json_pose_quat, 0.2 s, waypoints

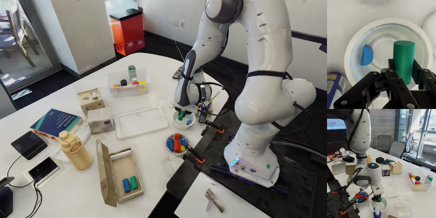R 391 -144 92, 12 4 -99, 94 32 12, 29. Camera 34 516 904, 42 -55 -72, -80 -61 0
{"arm": {"position": [0.391, -0.144, 0.092], "rotation": [0.035, 0.582, 0.811, 0.051], "gripper": 0.029}}

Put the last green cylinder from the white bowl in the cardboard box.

{"arm": {"position": [0.390, -0.143, 0.095], "rotation": [0.035, 0.584, 0.809, 0.055], "gripper": 0.000}}
